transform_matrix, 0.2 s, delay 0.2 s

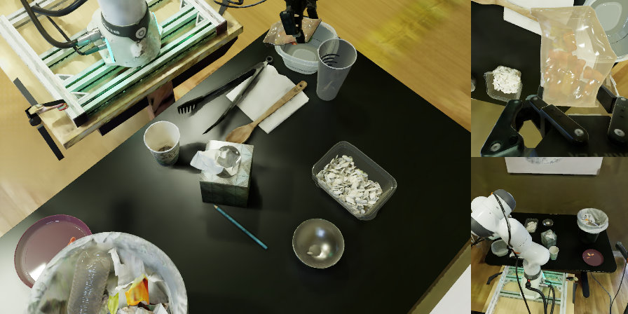R 341 306 230, 44 11 -89, -39 92 -8, 80. Camera 863 -366 1168, -35 30 -89, 64 77 0
matrix: -0.807 -0.388 0.444 0.341 -0.380 0.918 0.111 0.306 -0.451 -0.079 -0.889 0.230; gripper: 0.080

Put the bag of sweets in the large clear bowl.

matrix: -0.760 -0.429 0.488 0.323 -0.392 0.902 0.181 0.381 -0.518 -0.054 -0.854 0.202; gripper: 0.040
